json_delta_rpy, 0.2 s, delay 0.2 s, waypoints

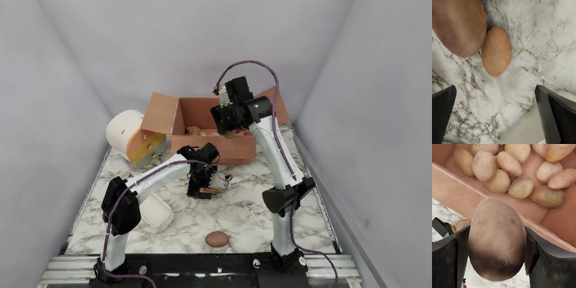R 439 -120 330, 63 32 -71, 46 -89 2, 57. L 291 0 102, -4 -21 -98, -97 23 -1, 92. Camera -59 -59 851, 62 -3 -78, -5 -100 0

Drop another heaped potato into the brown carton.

{"right": {"position": {"x": 24.9, "y": -13.6, "z": 36.7}, "rotation": {"roll": 4.2, "pitch": -9.0, "yaw": -2.3}, "grip": 0.18}, "left": {"position": {"x": 2.8, "y": 3.5, "z": -44.2}, "rotation": {"roll": -0.3, "pitch": -0.4, "yaw": 0.4}, "grip": 0.69}}
